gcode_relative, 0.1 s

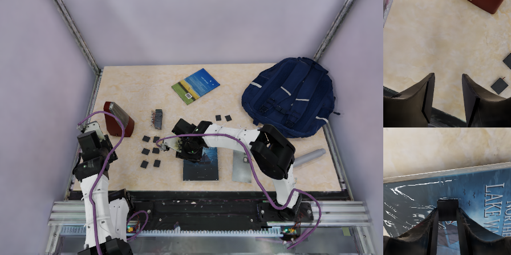R 215 50 35, 3 31 -95, 99 -10 -1, 22. L 193 386 129, 62 29 -73, 42 -91 0, 36. Camera -156 21 970, 49 3 -87, 1 -100 -3

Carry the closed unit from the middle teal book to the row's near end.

T1 G91 G1 X0.9 Y0.8 Z6.9 A0.9 B-0.5 C0.0 S12.2
T2 G91 G1 X0.0 Y0.0 Z0.0 A0.0 B0.0 C0.0 S36.3
